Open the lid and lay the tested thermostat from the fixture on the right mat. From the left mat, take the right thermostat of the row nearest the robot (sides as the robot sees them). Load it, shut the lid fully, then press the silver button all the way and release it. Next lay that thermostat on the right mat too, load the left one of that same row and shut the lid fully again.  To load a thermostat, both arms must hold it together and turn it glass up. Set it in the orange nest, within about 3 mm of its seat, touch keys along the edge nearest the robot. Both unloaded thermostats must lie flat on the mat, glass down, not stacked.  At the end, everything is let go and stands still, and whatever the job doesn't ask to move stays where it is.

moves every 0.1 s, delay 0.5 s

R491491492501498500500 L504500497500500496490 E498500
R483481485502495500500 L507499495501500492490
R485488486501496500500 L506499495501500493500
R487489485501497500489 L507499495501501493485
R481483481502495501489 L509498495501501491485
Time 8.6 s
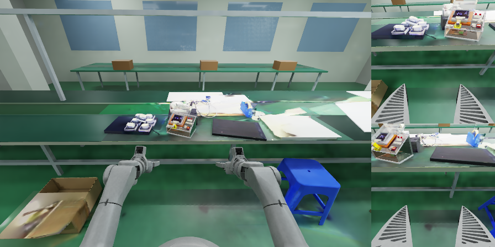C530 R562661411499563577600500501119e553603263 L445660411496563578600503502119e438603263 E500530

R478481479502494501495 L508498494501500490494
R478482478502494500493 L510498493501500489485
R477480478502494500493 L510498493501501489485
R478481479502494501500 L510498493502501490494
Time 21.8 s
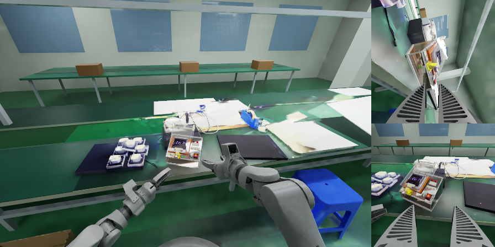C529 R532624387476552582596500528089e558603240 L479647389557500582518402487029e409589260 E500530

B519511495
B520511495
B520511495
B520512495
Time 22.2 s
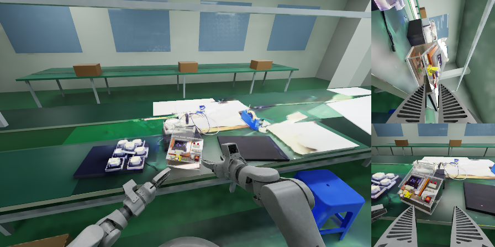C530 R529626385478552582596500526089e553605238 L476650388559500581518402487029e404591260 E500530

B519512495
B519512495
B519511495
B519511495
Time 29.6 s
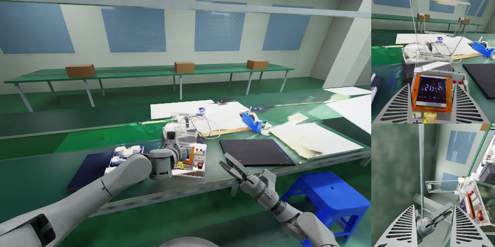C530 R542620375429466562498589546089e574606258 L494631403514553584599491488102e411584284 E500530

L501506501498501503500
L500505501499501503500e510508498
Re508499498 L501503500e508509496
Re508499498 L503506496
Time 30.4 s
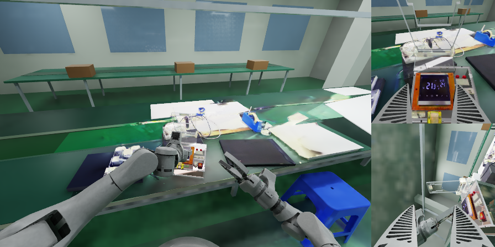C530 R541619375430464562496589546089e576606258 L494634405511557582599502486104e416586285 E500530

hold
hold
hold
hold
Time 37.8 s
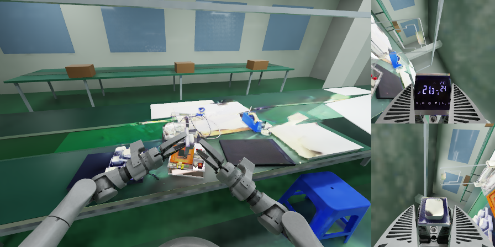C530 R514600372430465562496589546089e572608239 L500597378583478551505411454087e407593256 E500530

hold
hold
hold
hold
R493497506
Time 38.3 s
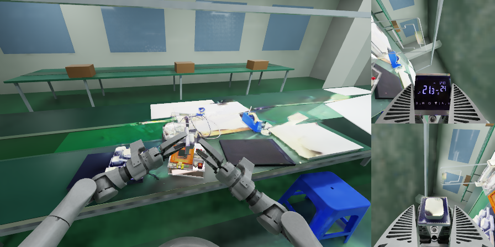C530 R513600371430464562496589546089e571608239 L500596378583477551504411454087e407593256 E500530

R487493512
R486488516
R487488516
R490491512
R494494509
R497497505501501500494
R499498503501500500494
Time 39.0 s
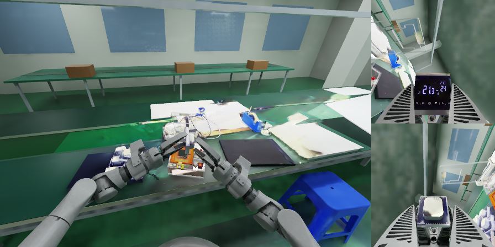C530 R510599374430465562496589545089e570608240 L500596378583477551504411454087e407593256 E500530

R499500501501500500488
R499499501501500500488
R499499501500500500488
R500499501500500500488
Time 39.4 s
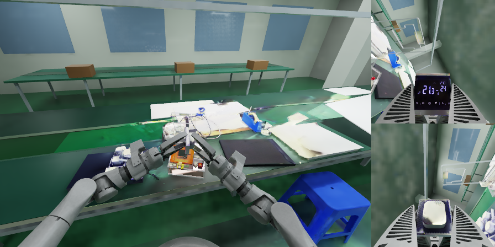C530 R506596377431464562495589546087e568609243 L500596378583477551504411454087e407593256 E500530

R500499501500500500488
R500499500500500500488
R500500500500500500488
R500500500500500500488
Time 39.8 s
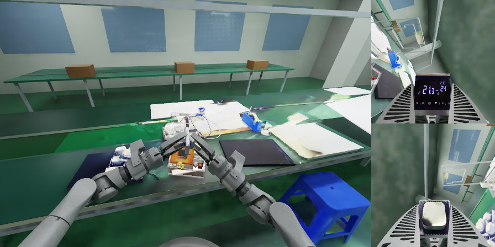C530 R506596378431464562495589546070e567609243 L500596378583477551504411454087e407593256 E500530

R500500500500500500494
R500500500500500500494
R500500500500500500494 L500501500500499500519
R500500500500500500504 L500501500500499500519
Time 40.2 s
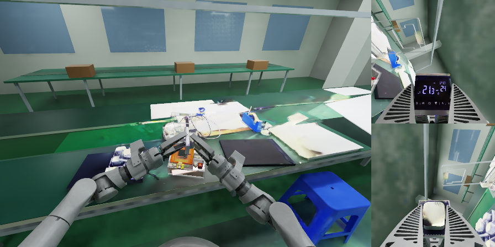C530 R506596378431464563495589546053e567609244 L500596378583477551504411454087e407593256 E500530

L500501500500500500512
hold
hold
hold
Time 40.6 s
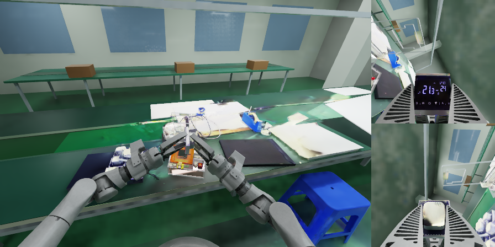C530 R506596378431464563495589546053e567609244 L500596378583477551504411454090e407593256 E500530

hold
R513506495500500498500 L488505493
R526512490499501496500 L476508485
R520511491499501497500 L482509489
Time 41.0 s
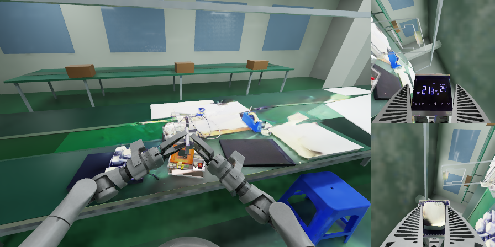C530 R506596378431464562495589546053e568609243 L500596378583477551504411454104e407593255 E500530

R518512502498502494500 L484512493499497504500
R525513512497504490500 L478514494499495507500
R526512513496504490500 L479515493499495508500
R525512512496504490500 L483515496499495509500
R528514514496504488500 L485515499500494510500
R526513513497504489500 L487513500500494509500
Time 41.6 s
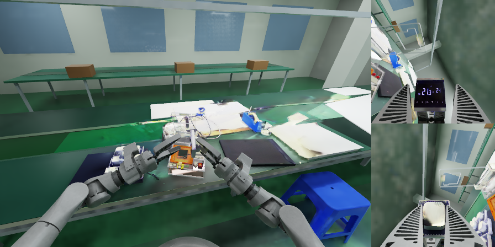C530 R513599376430468564501589546053e572608241 L493597374583477552505411454104e404592252 E500530

R525511514497504490500e509498505 L487513500499494509495
R528511516496504488500 L485514501499494511495
R525510515497504489500 L487513500500494510500
R525509515498504489500 L487512500500494509500
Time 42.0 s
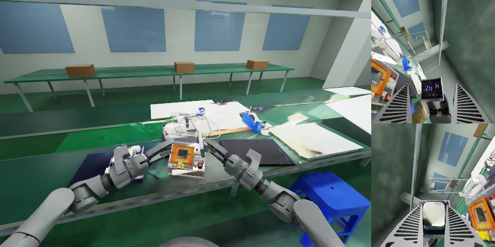C530 R524605383430482569517590540053e577607242 L485603373580488558519412455104e400589244 E500530

R528512517497504488500 L485514501499494510500
R527509516497504489500 L486512501499494509500
R527510516497504489500 L486512500500494509500
R528511517497505488500 L485513500500493510500
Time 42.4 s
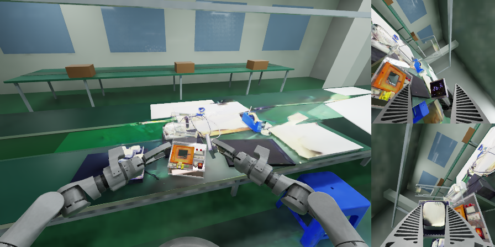C530 R535610389433497574534588534053e582606244 L479608374576499565535416458099e398587238 E500530

R527509516497504488500 L487511501500494509500
R526509516497504488500 L487511501500494509494e497494490
R530510518497505488500 L484512502500493510494e497494490
R527508516498504489500 L486511500499494510500
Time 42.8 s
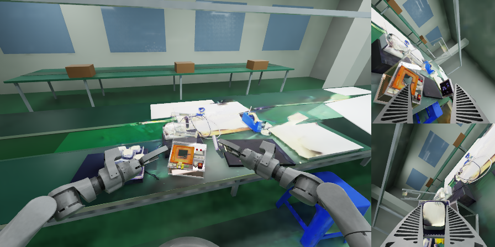C530 R545616395438511578549583528053e587605248 L473613375569509572549421463099e398586232 E500530

R528510516497504489500 L486511500499494510500
R530512518496505488500e503495518 L485512501500494510500
R525511516497504489500e501496517 L486510501500495509500
R524510516497504490500 L486510501500494509500
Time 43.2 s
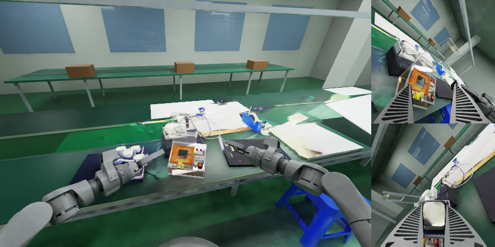C530 R556621401446525580564574520053e591603252 L467618376560519578563429468095e397584228 E500530

R527513517496504488500 L485511502500493510500
R525511516497504489500 L488511501500494509500
R526509516497504489500 L488510501500494509494
R528512517496504488500 L486511501500494509494
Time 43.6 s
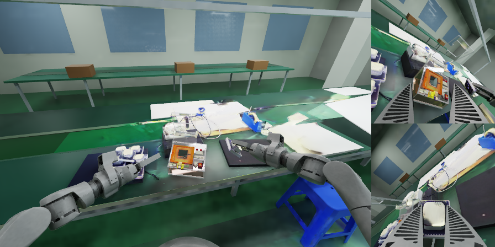C530 R568625408457537582577563512053e593601258 L461623376550528582575439475093e397583225 E500530

R527510516497504489500 L488510501500494508500
R527510517497504489500 L487510501499494509500
R529512517497504488500 L486510501500494510500
R527509517497504489500 L488510501500494509500
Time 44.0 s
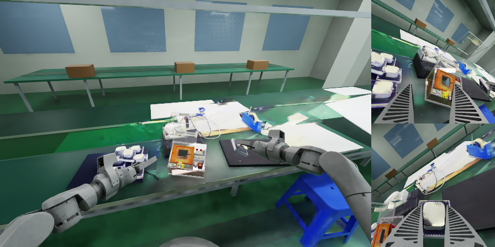C530 R579630414468547582586551505053e594599264 L455628377538534586585450482092e397583223 E500530

R528508517497505489500 L487509502500494508495
R530509518497505488500 L485509503500494510495
R527509516497504489500 L486507503500494509500
R527508518498504489500 L487506504501494508500
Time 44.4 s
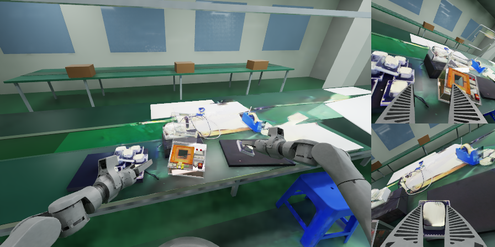C530 R590636420481555581593536497053e595596271 L448633378525539589592463491087e399585223 E500530

R530509519498505488500 L486508504501493510500
R528508518498505489500 L485509503500493509500
R517516513499503493500 L486509505500494508500
R509526508499502497500 L486512506500494509500
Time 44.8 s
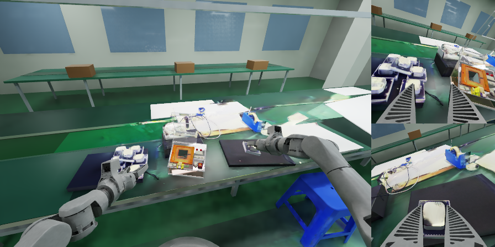C530 R601641426496562579598520490053e594592279 L442639378511543590597476499082e400586223 E500530

R505530504499501498500 L486511506500495508500
R503519504 L490506506500496505500
R501511503 L495508509501498502500
R500509502 L499511511
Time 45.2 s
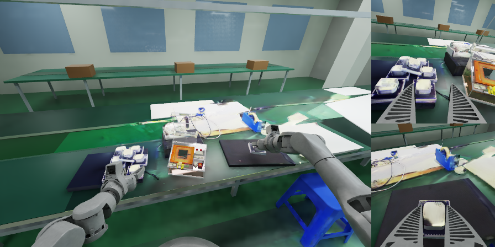C530 R612647432510564576599504484053e591589286 L437643379497543590599489508082e403589226 E500530

R499509501 L499510511
R499507501 L499507510
R499505502 L499505508500499501500
R499504502 L500504507
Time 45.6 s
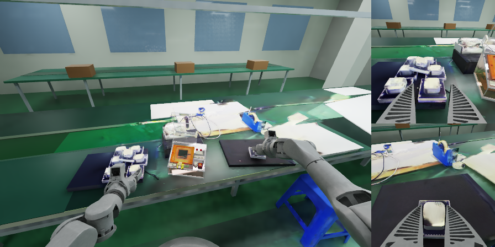C530 R614656433513565575598501482053e588589288 L432648381488543589599499514082e405592229 E500530

R499504501 L500503506
R499503501 L499503505
R499503501 L500503504
R499503501 L501503504
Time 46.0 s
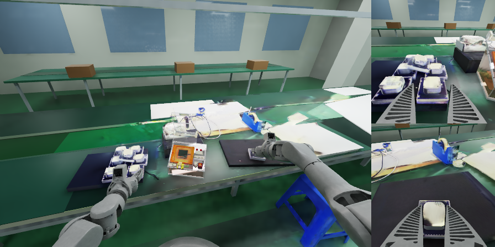C530 R614660434513565575598501482053e587589289 L432652384487543589599499514082e406594233 E500530

R500503501 L501503505
R500502501 L500501504
L500499502
hold
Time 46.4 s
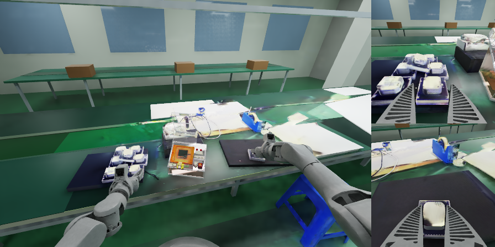C530 R614661434513565575598501482053e587589289 L432654386486543589599500515082e407595235 E500530

hold
hold
hold
R499501499500500500534 L499503509
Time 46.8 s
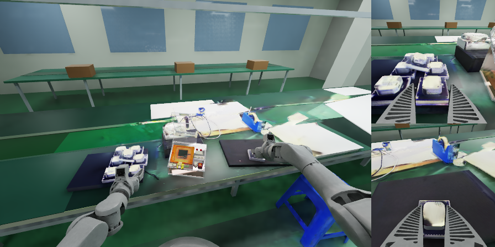C530 R614662434513564575598501482053e587589289 L432655387486543589599500515082e408595236 E500530

R499501499500500500534 L498508516
R498488494500500500520 L496509519501499499500
R498476487 L496508518
R501477485 L498506513
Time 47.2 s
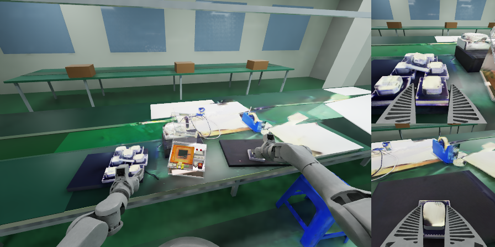C530 R614662434513564575598501483053e587589289 L432655387486543589599500515082e408595236 E500530

R500484486 L499503510
R501492491 L499501505501500500494
R502499495 L500500502500500500494
R502502497 L500501500500500500488
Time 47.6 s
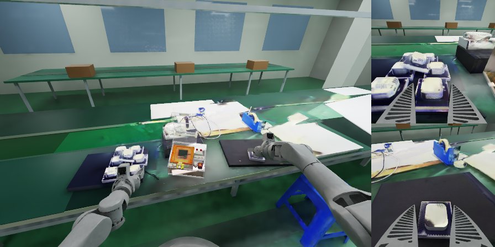C530 R613657433513564576599501483084e588590288 L431658393486543589599499516082e410597240 E500530

R502501498 L501500500500500500488
R502501498 L501500500500500500488
R501501498 L500501500500500500488
L500501500500500500488
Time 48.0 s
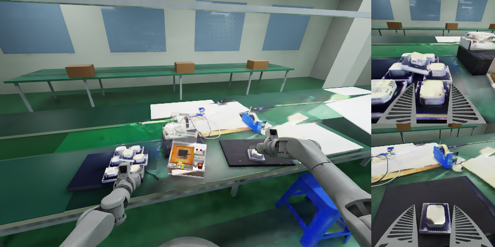C530 R612651430513564576599500483084e591591284 L430660396486542590599499516078e411597243 E500530

L500501500500500500488
L500500500500500500494
L500500500500500500494
R491490491505497500500 L500484495500500500494
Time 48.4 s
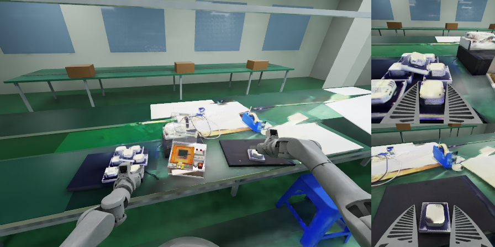C530 R613651430513564576599501483084e591591283 L430660396486542590599499516059e411597243 E500530

R482479482510494500500 L500469490500500500504
R475475472514491500500 L506460482499503498500
R470473468516490501500 L512461475498506496500
R469474465516489501500 L521462468497509494500
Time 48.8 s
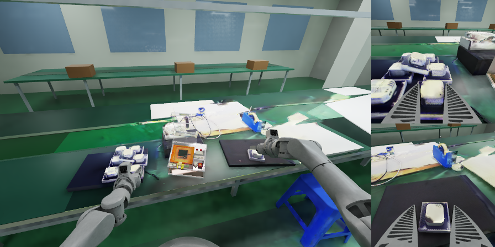C530 R613651429513564576598501483084e592592282 L430660396486542590599499516056e410597243 E500530

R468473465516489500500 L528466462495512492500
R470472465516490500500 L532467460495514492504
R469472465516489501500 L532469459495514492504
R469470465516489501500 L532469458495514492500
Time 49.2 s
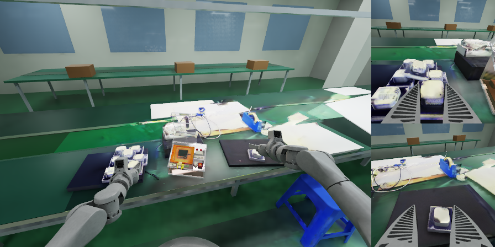C530 R606640423506551586600503492084e596596266 L432647392489543590599497514056e406594238 E500530

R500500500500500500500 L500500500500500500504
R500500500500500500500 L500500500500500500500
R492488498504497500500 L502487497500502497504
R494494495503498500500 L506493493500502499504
